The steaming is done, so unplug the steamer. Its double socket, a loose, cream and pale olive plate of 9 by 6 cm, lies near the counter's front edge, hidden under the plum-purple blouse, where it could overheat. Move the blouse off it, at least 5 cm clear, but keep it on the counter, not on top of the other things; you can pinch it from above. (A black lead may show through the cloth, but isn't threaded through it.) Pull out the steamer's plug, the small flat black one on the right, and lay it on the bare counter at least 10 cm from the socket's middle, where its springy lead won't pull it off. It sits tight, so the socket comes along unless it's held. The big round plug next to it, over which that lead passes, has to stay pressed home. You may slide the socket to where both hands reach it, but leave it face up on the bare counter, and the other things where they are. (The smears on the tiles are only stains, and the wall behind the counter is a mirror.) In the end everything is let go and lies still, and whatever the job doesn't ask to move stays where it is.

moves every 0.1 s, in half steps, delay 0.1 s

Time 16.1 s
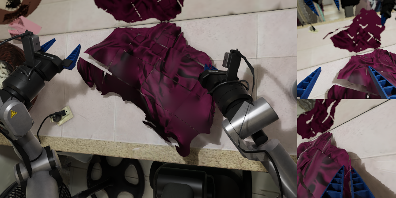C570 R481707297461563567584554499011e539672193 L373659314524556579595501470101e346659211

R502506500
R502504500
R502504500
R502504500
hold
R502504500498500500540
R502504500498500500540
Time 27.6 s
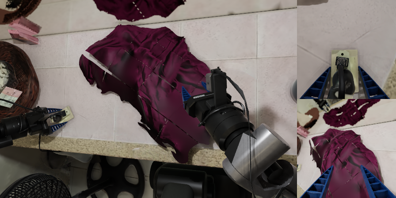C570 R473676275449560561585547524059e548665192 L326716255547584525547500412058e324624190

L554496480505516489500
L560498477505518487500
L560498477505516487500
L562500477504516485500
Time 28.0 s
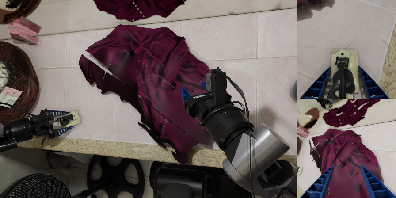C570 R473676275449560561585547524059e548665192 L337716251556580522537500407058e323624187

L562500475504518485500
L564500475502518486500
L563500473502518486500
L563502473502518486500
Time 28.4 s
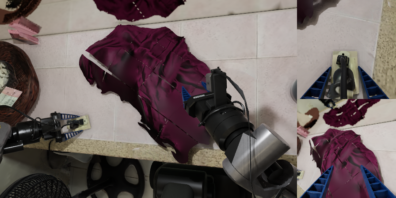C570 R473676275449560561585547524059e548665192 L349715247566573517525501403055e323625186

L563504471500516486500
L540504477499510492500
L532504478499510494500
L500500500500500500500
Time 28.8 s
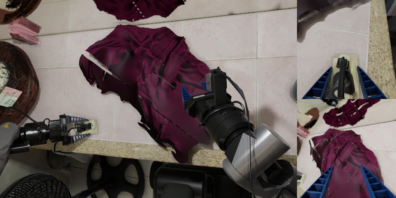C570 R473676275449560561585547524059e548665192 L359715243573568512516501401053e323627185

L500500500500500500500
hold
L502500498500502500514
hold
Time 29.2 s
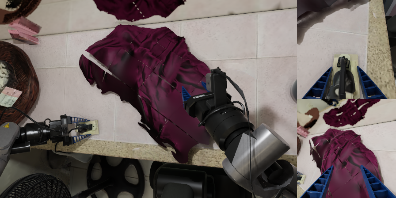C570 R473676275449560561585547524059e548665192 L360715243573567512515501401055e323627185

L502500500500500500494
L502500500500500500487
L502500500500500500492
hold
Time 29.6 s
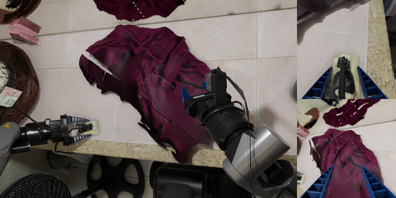C570 R473676275449560561585547524059e548665192 L360715243573567512515501401053e323627185

hold
hold
L500500500500500500520
L500498500500500500520
L494500497499502494512
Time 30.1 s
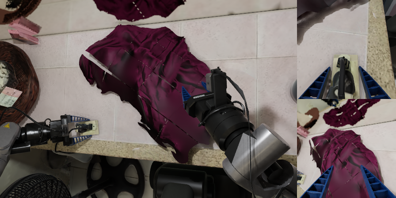C570 R473676275449560561585547524059e548665192 L360715243573568511515501401066e324627186

L489502495501502490500
L488504497501502488500
L490504499501502490500
L494508503
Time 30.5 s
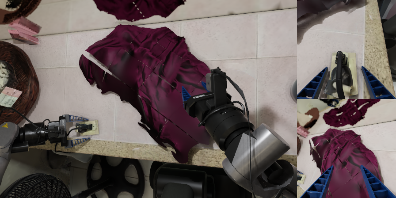C570 R473676275449560561585547524059e548665192 L358715242578562510513500401073e324632186

L498512500
L500508498500502500468
L500504498500502500468
L500500500500500502481
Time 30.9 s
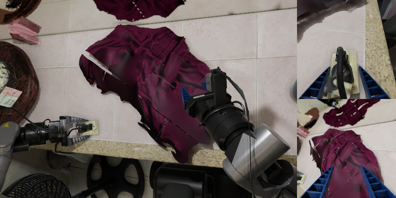C570 R473676275449560561585547524059e548665192 L358716242578561510513500401059e325634187

L500502500500500502484
L500502500500500500484
L500502500500500500484
hold
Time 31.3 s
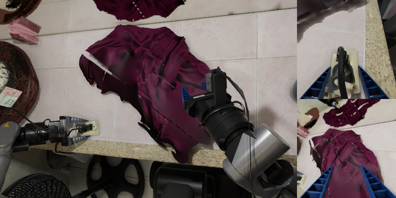C570 R473676275449560561585547524059e548665192 L358716242578561510513500401058e325634187

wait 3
L504500498
L510498497
L523498493500502500490
L535498490500504498490
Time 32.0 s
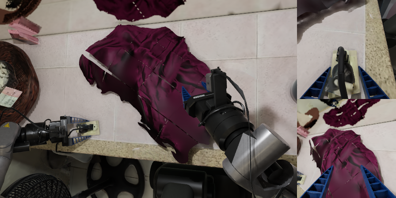C570 R473676275449560561585547524059e548665192 L359716242578562510512501401058e325633186

L525498491
L521500494498502500490
L521500494498502500490
L523498491
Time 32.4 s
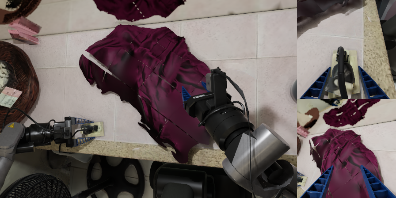C570 R473676275449560561585547524059e548665192 L364716240578562508510500401058e324632186

L515498494500502500490
L515500494
L514500496
L515500494500502500490
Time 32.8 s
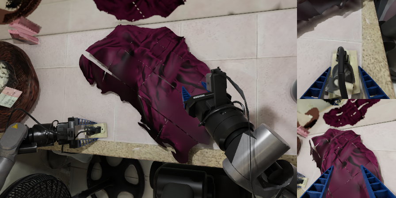C570 R473676275449560561585547524059e548665192 L368716239578562507509501400058e324631185

L511500495
L504504498
L500508498
L500508498
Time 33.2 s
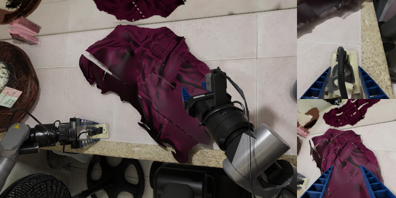C570 R473676275449560561585547524059e548665192 L370716239578562507508501400058e324631185

L500506498
L500506498
L500506498
L500506498
L500506498
L500506498
L500506498
R492500501500498502500e496500504 L500506498
R470502503500492504500e490504515 L500506498
R436506507501484506500e477508531 L500506498
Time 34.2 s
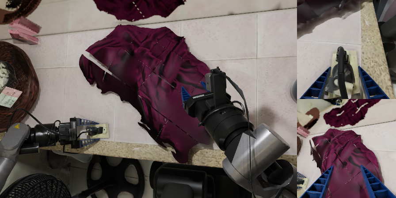C570 R472677275448560561584547525059e547665193 L370716239579561507508501400058e324631185

R404508505503476506500e465510544 L500506498
R377508500505468507500e456510553 L500506498
R354510492507462507500e447508562 L500506498
R337514480509456505500e435504570 L500506498
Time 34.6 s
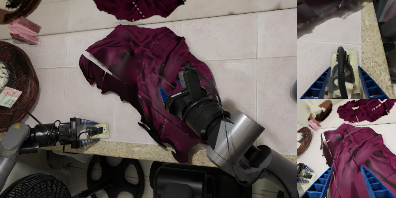C570 R451678276435556552576550542059e540667202 L370716239579561507508501400058e324631185

R323518464512452501500e426498573 L500506498
R321524448516450498500e422490573 L500506498
R323530434519448494500e418482572 L500506498
R338542422521448488500e413474568 L500506498
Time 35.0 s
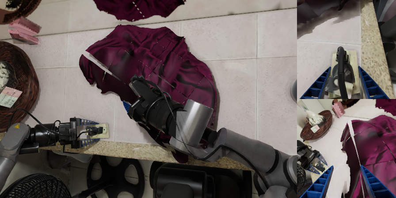C570 R416683268421552532556544570059e526666216 L370716239579561507508501400058e324631185

R356550416524450485500e414468560 L500506498
R378558415528452485500e419464551 L500506498
R403564423530454482500e424462543 L500506498
R428566434530458480500e429464534 L500506498
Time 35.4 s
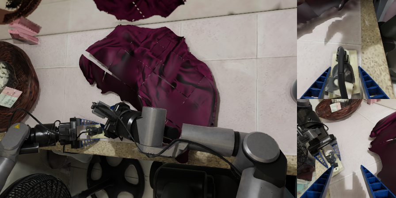C570 R389694252418556513531524592059e510660227 L370716239579561507508501400058e324631185

R448562448528466483500e438466525 L500506498
R463552460523472487500e450472518 L500506498
R477540474519478490500e463478512 L500506498
R488524487511488493500e477486507 L500506498
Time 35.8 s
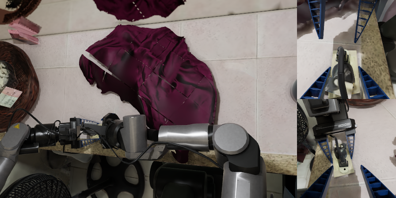C570 R379705242422563505510504599059e499654232 L370716239579561507508501400058e324631185

R493510495506496497500e488494503 L500506498
R496502496 L500506498
R498500496 L500506498
R498498496 L500506498
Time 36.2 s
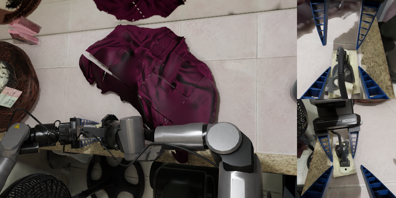C570 R378708241424564506507499600059e496653233 L370716239579561507508501400058e324631185

R498500496 L500506498
R498500496 L500506498
L500506498
L500506498
L500506498
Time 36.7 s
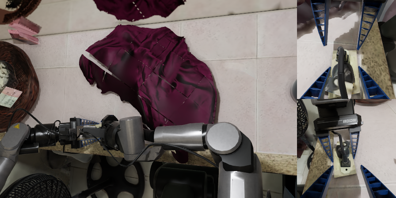C570 R378708241424564506507500600059e496653233 L370716239579561507508501400058e324631185

R492502499498500500467 L500506498
R488506497498500500467 L500506498
R486508500500498500480 L500506498
R490506501 L500506498
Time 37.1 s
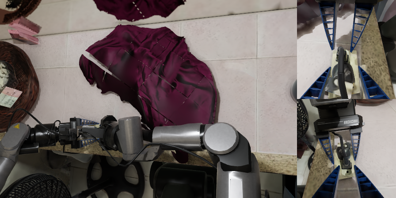C570 R376708240423564505506500600029e495653233 L370716239579561507508501400058e324631185

R492504501 L500506498
R492504499 L500506498
R490506499 L500506498
R490506501e488490503 L500506498
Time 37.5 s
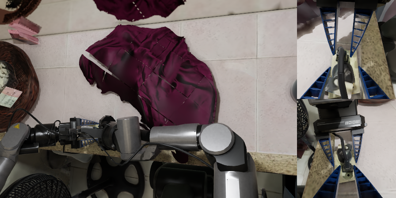C570 R374709240423564504506500600027e492653233 L370716239579561507508501400058e324631185

R492504501e489488505 L500506498
R496502502 L500506498
R500504502 L500506498
R500506502 L500506498
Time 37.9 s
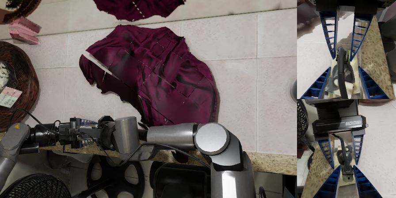C570 R373710240423564504506500600027e491652233 L370716239579561507508501400058e324631185

R500508502 L500506498
R500510500 L500506498
R502510500 L500506498
R502510500 L500506498
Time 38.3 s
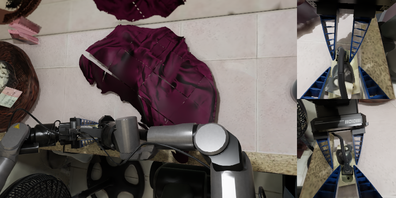C570 R373711240423564504506500600027e490652233 L370716239579561507508501400058e324631185

R500508500 L500506498
R500508500e496492504 L500506498
R500508500e496492504 L500506498
R502510500 L500506498
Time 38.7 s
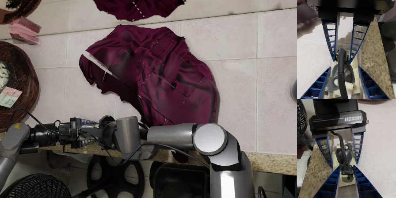C570 R372712240423564504506500600027e490652233 L370716239579561507508501400058e324631185

R502510500 L500506498
R504510500500502498473 L500506498
R504510500500502498473 L500506498
R506510497498500498476 L500506498
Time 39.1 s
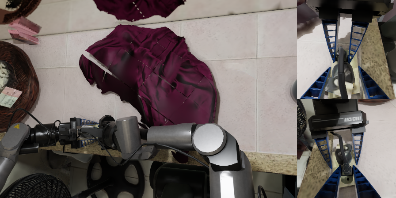C570 R372712240423563505506500600024e490652233 L370716239579561507508501400058e324631185

R506510497498500496476 L500506498
R506510497498500496476 L500506498
R506510497 L500506498
R506510497 L500506498
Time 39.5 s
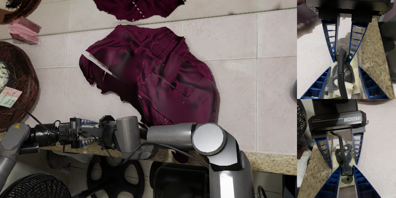C570 R372712240423563504506500600024e490651233 L370716239579561507508501400058e324631185

R506510497 L500506498
R506510497 L500506498
R506510497 L500506498
R506510497 L500506498
R506510497 L500506498
R506510497 L500506498
R506498497 L500506498
R506488497 L500506498
R504476498 L498506498
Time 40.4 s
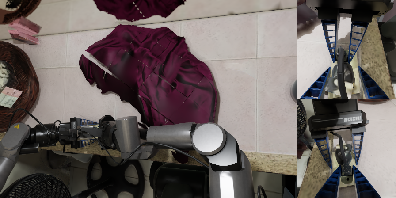C570 R373712240424564504506500600024e490651233 L370716239579561507508501400058e324631185

R498464500 L492506501
R496452500 L488508501
R492440501 L486512502
R494460503 L488508501
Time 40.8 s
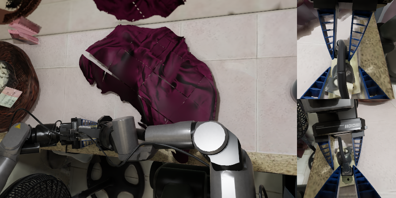C570 R373707239424565504506501600024e491648235 L371716239579561506507500400058e324631185

R499486506 L492506501
R500496504 L492506501
R500496504 L492506499
R500496504 L492506499
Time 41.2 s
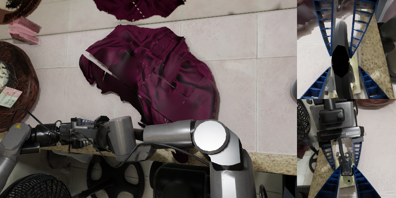C570 R373704240424565504506501600024e491647235 L371717239579561506508501400058e324631185

R500496504 L492506501
R500496502 L492506501
L492506499
L492506499
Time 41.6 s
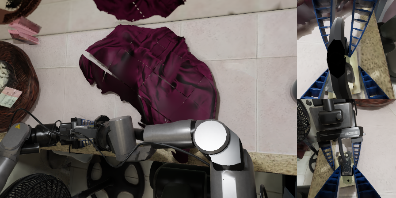C570 R373703240424565504506501600024e491646235 L371717239579561506508501400058e324631185

L492506501
L492506501
L492504499498500502520
L492502499498500502520
L492482499500500500515
L488462497
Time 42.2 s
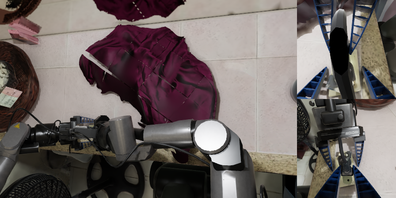C570 R373703240424565504506501600024e491646236 L369716239579561506508500400075e324630185

L473426497
L461400496
L447398496
L441406495
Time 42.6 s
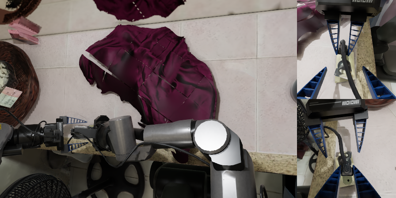C570 R373703240424564504506501600024e491646236 L363701238579561506508501400076e323618185

L462446498
L486484500
hold
hold
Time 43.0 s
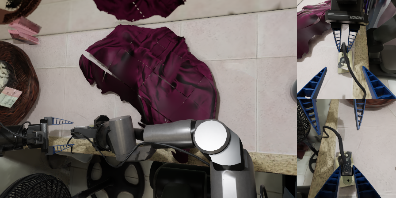C570 R373703240424564504506501600024e491646236 L357691238579561506508500400076e324610185

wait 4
R506504501504500500490e506504499
R525516507510500497490e520512498
R551532510515500492490e538522494
R574540516521502488490e553528490
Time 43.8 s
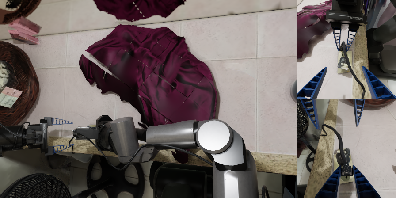C570 R376705241425565508506495600024e494648235 L357691238579561506508500400076e324609185

R584538517525504487490e563532485
R587530518527506491490e566532480
R582522515525508493490e566530476
R574512512522508496490e558526475
